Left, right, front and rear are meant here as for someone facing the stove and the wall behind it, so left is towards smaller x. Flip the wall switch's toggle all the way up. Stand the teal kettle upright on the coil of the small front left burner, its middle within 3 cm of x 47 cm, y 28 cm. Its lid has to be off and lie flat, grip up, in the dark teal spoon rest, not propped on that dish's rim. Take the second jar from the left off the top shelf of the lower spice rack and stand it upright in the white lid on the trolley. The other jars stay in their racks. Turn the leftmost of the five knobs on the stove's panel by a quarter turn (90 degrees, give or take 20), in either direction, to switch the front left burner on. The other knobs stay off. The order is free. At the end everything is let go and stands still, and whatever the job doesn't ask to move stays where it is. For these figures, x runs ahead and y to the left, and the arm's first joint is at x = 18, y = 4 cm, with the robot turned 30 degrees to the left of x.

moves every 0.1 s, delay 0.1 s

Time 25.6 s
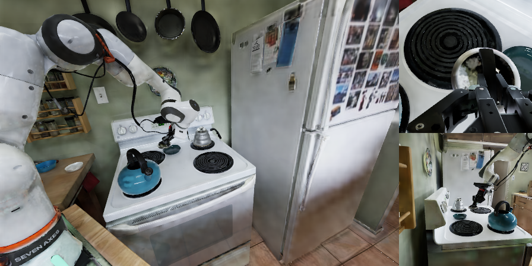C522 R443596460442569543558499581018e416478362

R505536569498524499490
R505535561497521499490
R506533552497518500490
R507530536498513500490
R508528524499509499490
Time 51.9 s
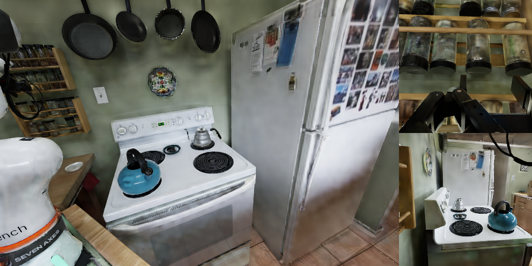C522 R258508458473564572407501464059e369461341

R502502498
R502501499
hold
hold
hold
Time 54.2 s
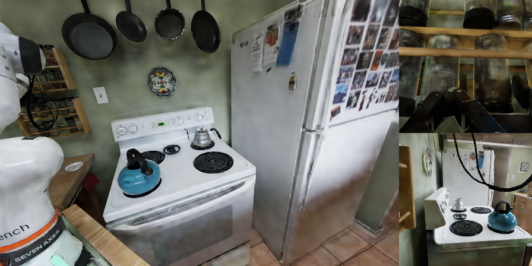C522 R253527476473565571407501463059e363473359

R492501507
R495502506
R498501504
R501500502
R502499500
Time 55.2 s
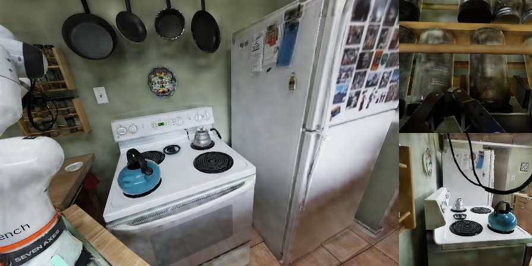C522 R251527478473565571407500464059e361475361

R502500498
R502500498
R502500498
R502500498500500500460
R502500498500500500460
R502500498500500500460
R502500498500500500460
R502500498500500500460
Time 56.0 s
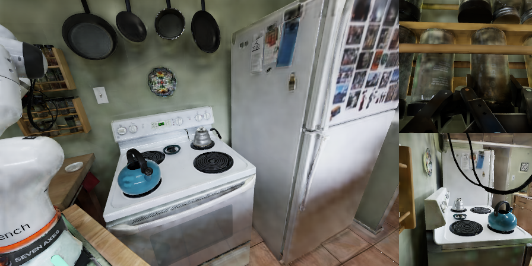C522 R251527478473564571407500464045e361475361

R502500498500500500460
R502500498500500500460
hold
hold
hold
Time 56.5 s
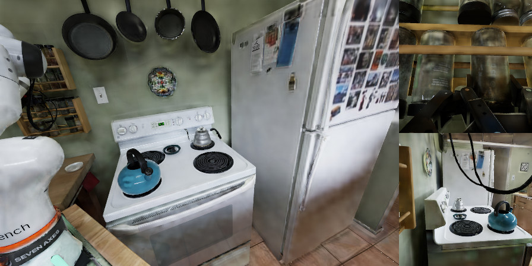C522 R251527477473565571407500464045e362475361

hold
R500492501502499501490
R500485501504499501490
R500481499508499503490
R499479497511499505490
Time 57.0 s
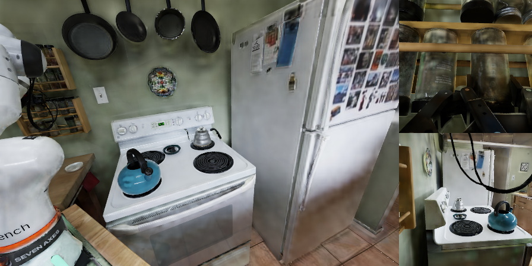C522 R252525478473562573406501465045e362474360

R499483494513499506490
R499487492514499506490
R499490491514499506490
R498492490514499506490
R497492490514499506490
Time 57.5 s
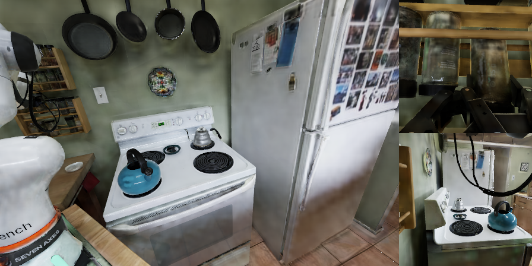C522 R253521477470548583406501465045e363471356

R497493490514498506490
R496493490514498507490
R496493491514498507490
R496492491514499506490
R496491492515500506490
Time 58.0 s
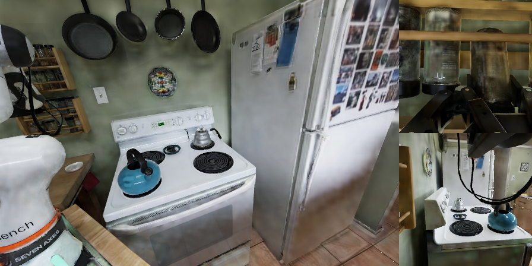C522 R255521475465528590407500464045e363469352

R496486489514500506490
R496482487513500505490
R500473478509500503490
R504466470505500502490
R512469450499500500490
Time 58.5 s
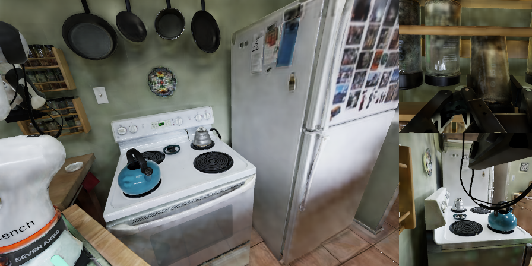C522 R256516471464515592407500464045e364465347

R520476433494500498490
R529505428488503496490
R537529430485505493490
R542556449484507492490
R542572466484509493490
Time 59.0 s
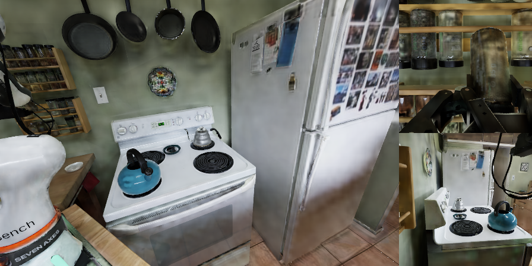C522 R267519450469528591405497469045e371458333

R539580481484510493490
R537582490484511494490
R532581494485511494490
R526582496485510495490
R517584496486509496490
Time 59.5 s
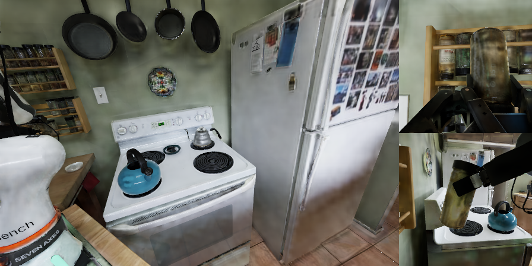C522 R285551443484548586401499483045e372458332

R510586497486508497490
R501583498488507498490
R494579499490506499490
R488567500492504500490
R483556502494502500490
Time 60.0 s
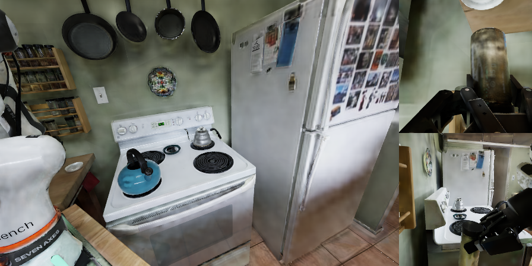C522 R293582440495562578400501493045e367463343

R478540505497500501490
R476529507499500501490
R476516508
R476507508
R476501507
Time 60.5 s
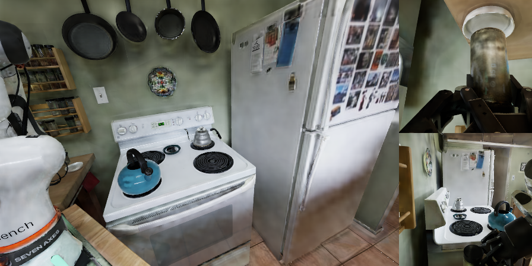C522 R293594439498565576400501496045e363468351

R477498507
R481499506
R487501504
R494502503
R499502502
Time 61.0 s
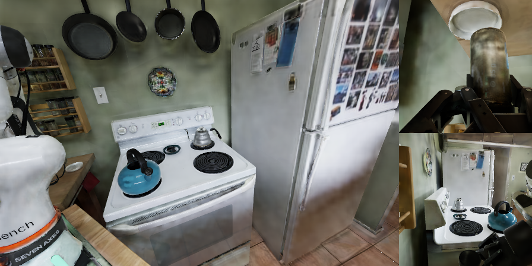C522 R287594441495564577400500494045e362469353

hold
R503499500
R503498499
R503498499
R503498499
R503498499
R503498499
R503498499
R503498499
R505504508
R507511517
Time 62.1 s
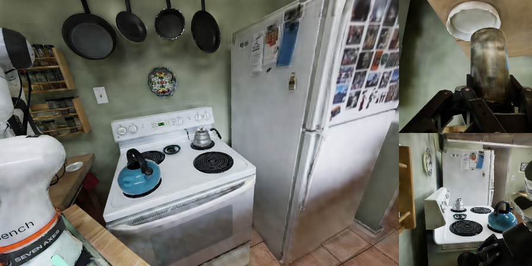C522 R287595441496564577400500494045e361470355

R508519527
R506526533
R500532529
R495535522497500502490
R491534513497500503490
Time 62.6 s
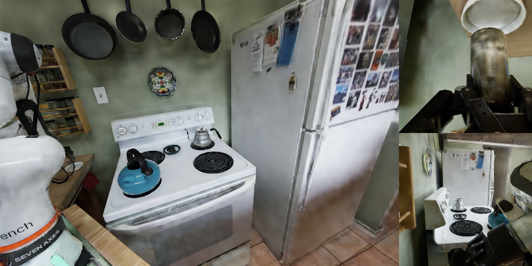C522 R293599451498563578400504494045e361473359

R489531507497500504490
R489527504498500504490
R491525503498500504490
R492519503499500503490
R493514503499501503490
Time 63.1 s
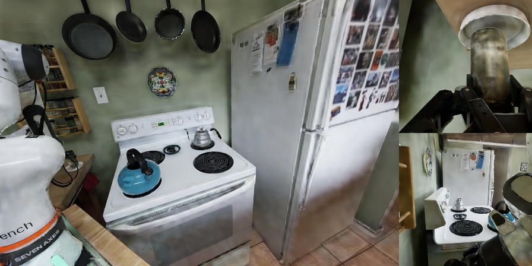C522 R292607452496564577400503493045e360478364

R494510503499501503490
R494508502499501503490
R494507502499501503490
R495508502499501503490
R495507501499501503490
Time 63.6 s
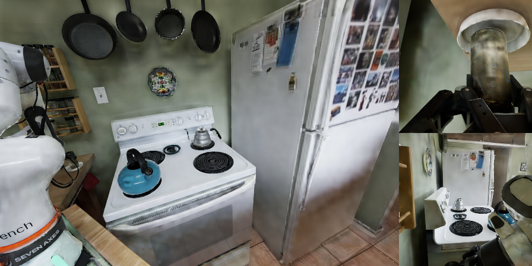C522 R291608452496564577400502493045e359479365

R496506501
R497504500
R498502499
R499502498
R499502497
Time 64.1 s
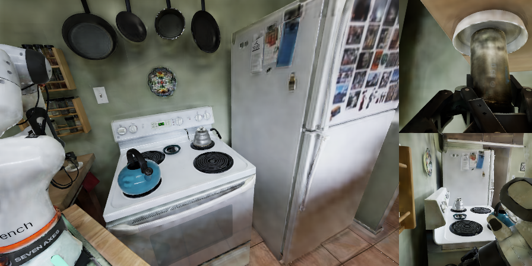C522 R290609453495564577400500494045e359480366

R499502498
R500502498
R500502498
R500502498
R501502498
R501502498
R501502498
R501502498500500499531
R501502498500500499531
R501501498500500499531
R501499500500500500523
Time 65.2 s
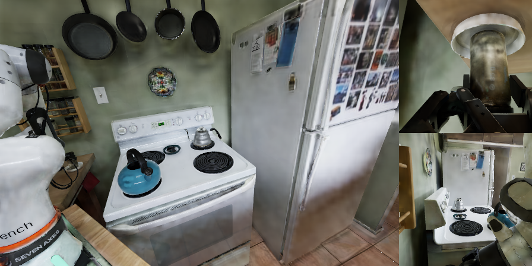C522 R290611452495565576400500494062e359480366

R501496502501500500514
R501494503
R501494503
R501494503
R501494503
R501495502
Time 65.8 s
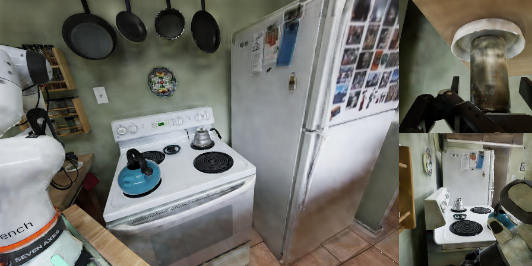C522 R290610452495565576400500494076e358481366

R501496501
R501498500
hold
R502492489
R502484479
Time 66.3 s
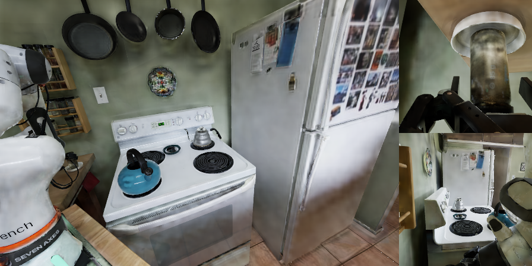C522 R290609452495564577400500493076e359479364

R503473465
R504464454
R507462452
R509464454
R511471462
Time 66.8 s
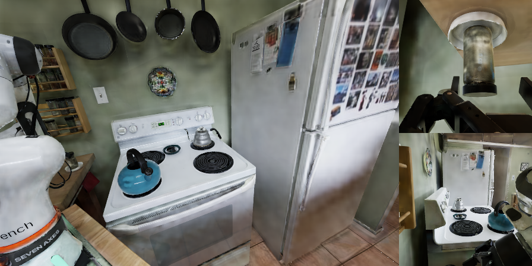C522 R289599441493564577400498492076e361472357

R511477469500502498500
R510486479499502498500
R508493486499502497500
R506498491499501497500
R504501494499501497500
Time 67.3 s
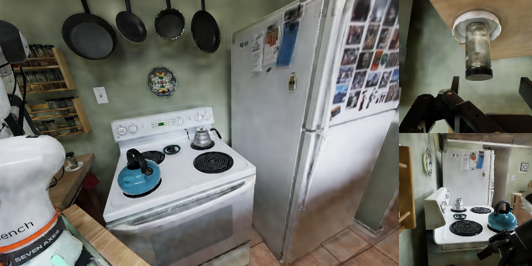C522 R291593434493564577400498493076e364466349

R503501495499501497500
R503501495
R502500496
R501499498
R501498499
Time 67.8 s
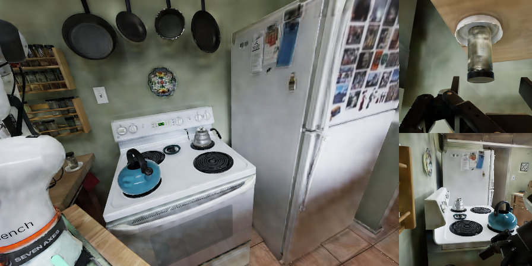C522 R291594433495565576400500494076e364466349

hold
hold
hold
hold
hold
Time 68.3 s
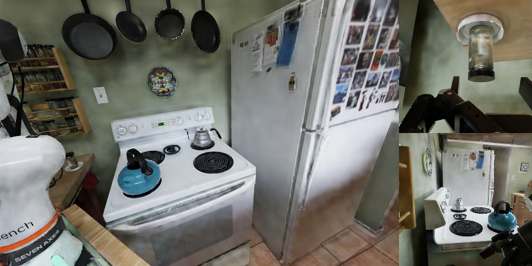C522 R291593433496564577400501494076e364466348

hold
hold
hold
hold
hold
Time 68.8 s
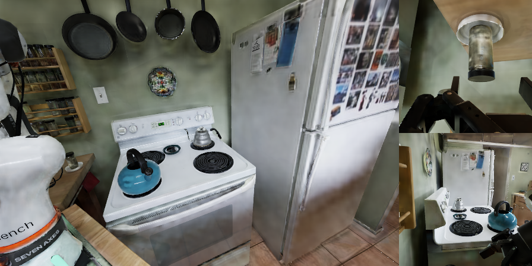C522 R291593433496564577400501494076e364466348

hold
hold
hold
hold
hold
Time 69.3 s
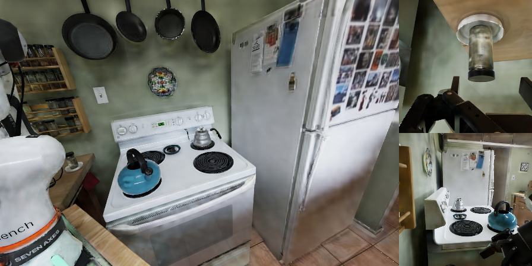C522 R291593433496564577400501494076e364466348

done
